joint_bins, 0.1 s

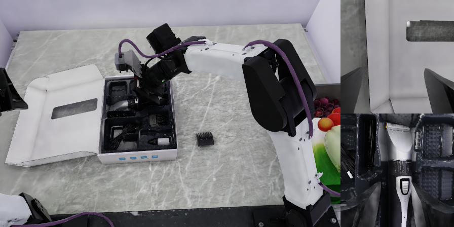R joints 37 126 96 -28 -40 -43, 352 80 65, -5 75 -65, 100 6 -2, 43. L joints 33 82 60 -42 30 21, 292 414 129, 61 -20 -77, 2 -96 27, 83. Camera -124 5 701, 55 -2 -83, -4 -100 0

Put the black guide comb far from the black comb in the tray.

128 128 128 128 128 128 127 128 128 128 128 128 128 251
